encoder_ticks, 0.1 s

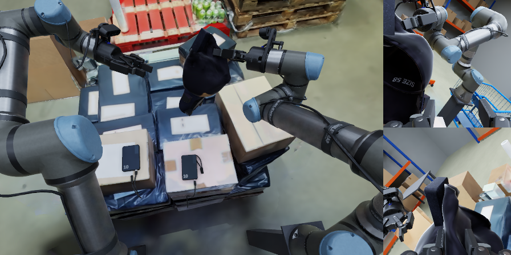R joints -69 -112 -106 19 124 34, 661 -134 616, 56 79 -25, 48 -56 -68, 27. L joints -84 -139 -37 -169 38 135, 612 121 612, -50 -85 -13, -76 36 54, 54. Camera 125 25 1161, 43 -5 -90, -12 -99 0
1260,771,846,2269,3464,2436,27,1097,472,1628,121,2478,3579,54

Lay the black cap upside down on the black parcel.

1281,712,908,2334,3570,2451,0,1097,472,1628,121,2478,3579,55
